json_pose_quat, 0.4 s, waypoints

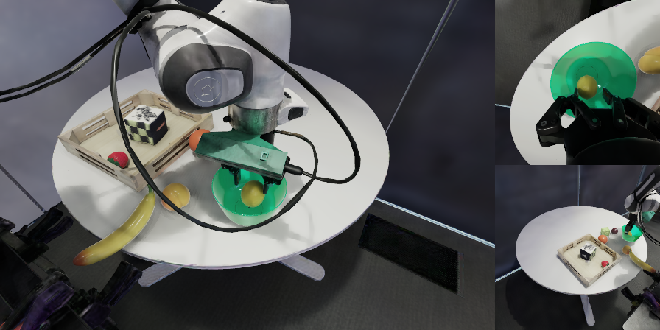R 546 -252 56, 0 0 -100, -19 98 0, 62. Camera 243 -423 463, 61 37 -71, 53 -85 1
{"arm": {"position": [0.546, -0.252, 0.056], "rotation": [0.000, 0.095, -0.995, -0.002], "gripper": 0.062}}

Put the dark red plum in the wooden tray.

{"arm": {"position": [0.562, -0.244, 0.106], "rotation": [0.044, 0.158, -0.986, 0.011]}}
